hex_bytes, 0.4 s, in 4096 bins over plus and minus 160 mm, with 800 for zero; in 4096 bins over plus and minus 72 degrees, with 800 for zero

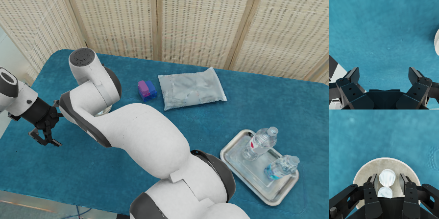R -274 746 486, -14 97 20, 97 10 21, 41. L -333 667 299, 49 85 -20, 38 0 93, 85. Camera 796, 0 86 51, 100 0 0

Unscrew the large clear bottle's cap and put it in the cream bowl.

8347EE63C80380080183E800800800800800800004
